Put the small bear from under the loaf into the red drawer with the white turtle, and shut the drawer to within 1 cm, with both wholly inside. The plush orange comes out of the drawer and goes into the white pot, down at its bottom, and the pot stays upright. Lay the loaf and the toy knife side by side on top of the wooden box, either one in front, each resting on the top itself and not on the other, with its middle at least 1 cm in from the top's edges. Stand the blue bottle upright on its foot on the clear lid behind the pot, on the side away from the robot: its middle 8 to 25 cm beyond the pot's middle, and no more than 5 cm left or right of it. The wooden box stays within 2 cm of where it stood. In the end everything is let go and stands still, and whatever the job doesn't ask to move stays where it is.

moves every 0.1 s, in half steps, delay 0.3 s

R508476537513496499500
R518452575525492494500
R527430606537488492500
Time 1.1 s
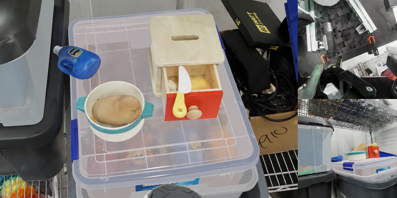C552 R493695282484597480404490526089e502591182

R532418620541486490500
R535414623542486489500
R537416624542484489500
R537418624541484487500
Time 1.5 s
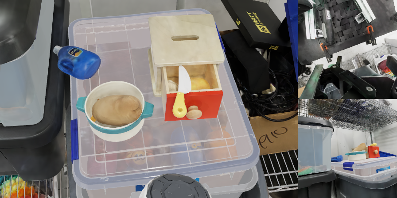C552 R495690292486599492403488523089e502591182

R538418626540484489500
R539420627540484489500
R541420629540484489500
R541420629541486487500
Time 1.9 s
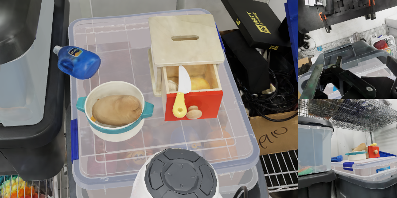C552 R499677310491599514402489514089e502590183

R539420630540486486500
R537420630540484486500
R534420630540484486500
R535420632541484487500
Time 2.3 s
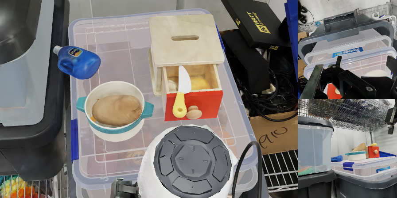C552 R504665328494594535401491506089e503589187

R535420632541484487500
R524444595527488490500
R514468559514492494500
R506484531506494497500
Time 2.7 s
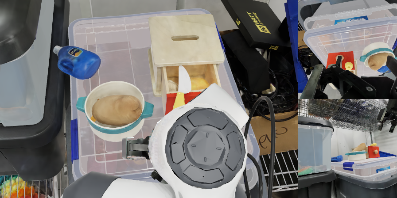C552 R509653346496584554400496499089e504587194

R500488517504494499500
R501490510504496499500
R500490508
R500494506
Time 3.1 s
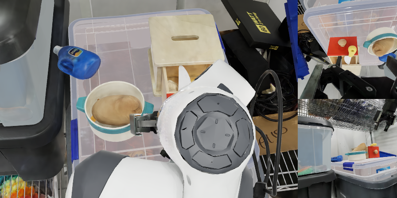C552 R511648355497580560400499496089e505585199

R499496504
hold
hold
hold
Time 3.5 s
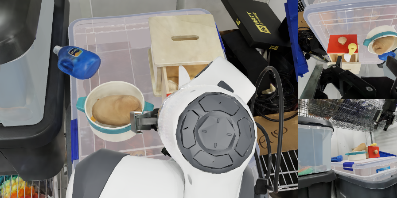C552 R511647356497579561400500495089e505585200

hold
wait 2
R506522520500502500479
R510542541500504500479
R514562559499508499482
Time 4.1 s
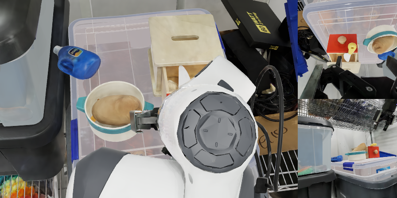C552 R511647356496579561400500494089e505585200

R511554551497506500492
R510554552497506500487
R510546550499506501487
R510542547500506500488
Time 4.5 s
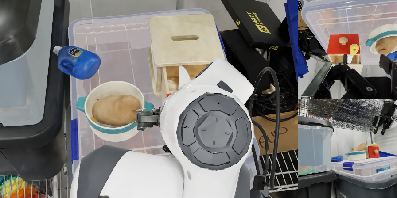C552 R512652360498579562400500496068e505585205

R507538541500506500500
R503526531
R500520525
R499516521
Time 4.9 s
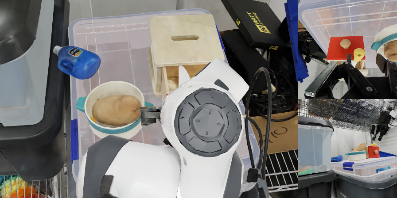C552 R514660367499579561400501498055e504584215

R499514518
R499514516
R500516514
R499516513
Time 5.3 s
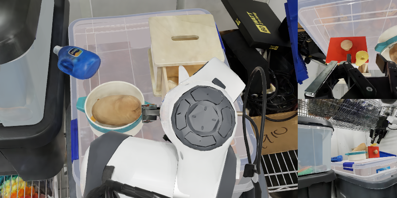C552 R514664371500579561400501499055e504584220

R499514513
R499510510
R499506507501500501460
R500502503501500501460
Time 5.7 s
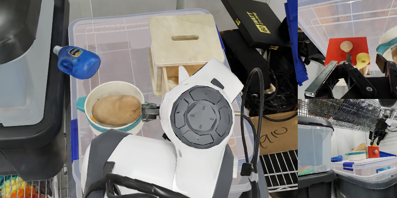C552 R514666373500579561400501499055e503584223

R500500500500500500460
R500498500500500500460
R500498500500500500467
R499498499500500500473
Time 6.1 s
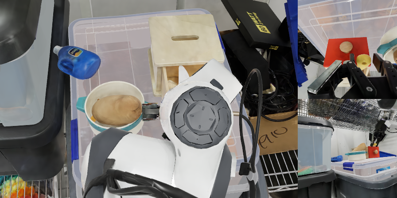C552 R514667374500579561400500500038e503585225

R499498499500500500473
R499498499500500500473
hold
hold
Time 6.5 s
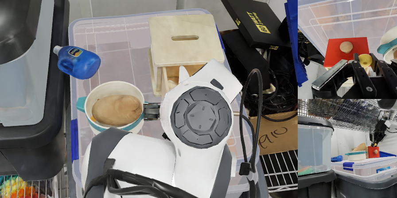C552 R514667374500579561400500500027e503585224

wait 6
R497498469
R494498438
R494498435
R497460449500498500490
R501422470
R510430510497488500490
R518450544497478500490
R523480565497472500490
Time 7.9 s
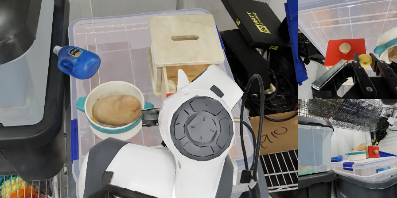C552 R513664370499578562400500499027e504584220

R523502585497468500490
R521514600496466499490
R518518603496466499490
R521514609497464497490
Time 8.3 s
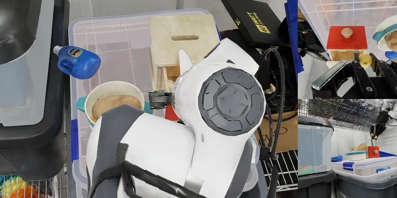C552 R516654373493577563401499489027e505584220

R521512612499464499490
R521510606499466499490
R520514602499468499490
R517518593499474499490
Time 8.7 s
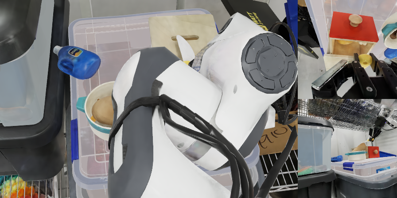C552 R519655386483578560404499473027e504586234

R515520583499478499490
R511520571500482500490
R508516551499486501490
R503518540500490503490
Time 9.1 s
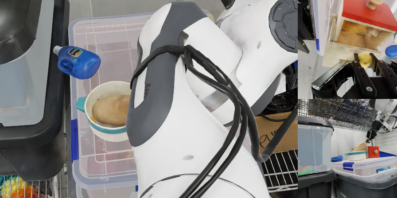C552 R521656398475578557409501459027e503591248

R497518531499494504490
R494520525499496504490
R493520524
R494522523
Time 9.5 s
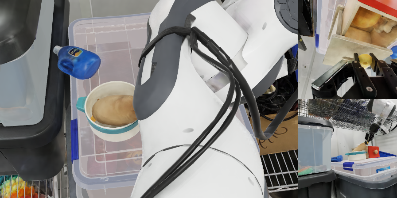C552 R522657405473578556411502454027e503595256

R496522521
R497522520
R499518516
R500514511
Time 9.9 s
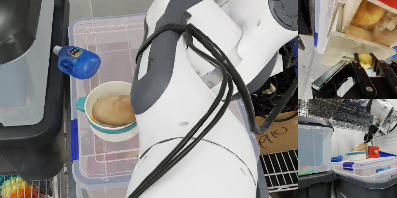C552 R520659408472578556412502453027e503597259

R501512507
R503510506
R504508504
R503506503
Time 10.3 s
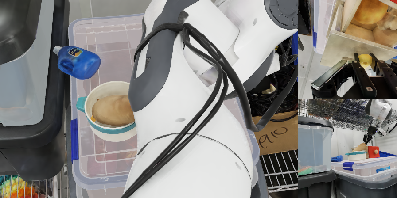C552 R520660409472578556412502453027e503598260

hold
hold
hold
hold
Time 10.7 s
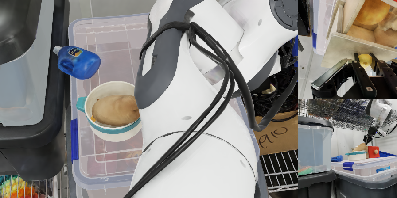C552 R520661410471578555412500453027e503599261

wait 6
R500502497500500500523
R500502497500500500523
R499502499500500500523
R500502497500500500516
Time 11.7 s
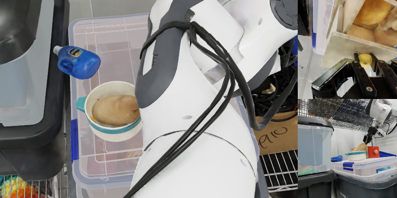C552 R520661410470578555412500453027e504599262

R500500497500500500507
hold
hold
hold
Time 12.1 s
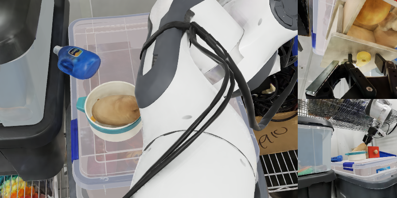C552 R520661410470578555412500453050e504599262

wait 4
R496476473500496494500
R490452448497492489500
R468456431494484480510
R446470418490478473510
R448488428490482476508
R441502429490482473506
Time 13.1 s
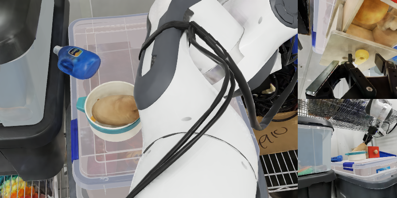C552 R520659408471579554413502450051e503598260

R441510429487484470506
R455510441489488475506
R449506441490486473506
R448504436492484472506
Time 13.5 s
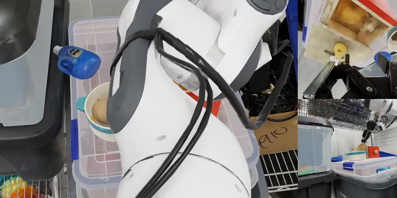C552 R511656399475584548421511440064e501593252

R456502445493488476505
R451500442493488476507
R452498443494488475507
R456498445494488475505
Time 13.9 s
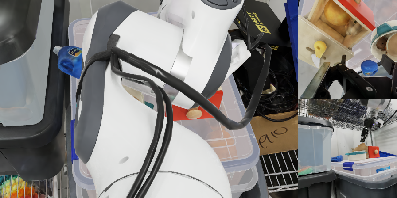C552 R502657391482589542430518431073e500590246

R470496459496494482500
R476496465496496484506
R484496470496496484507
R484496473497496486507
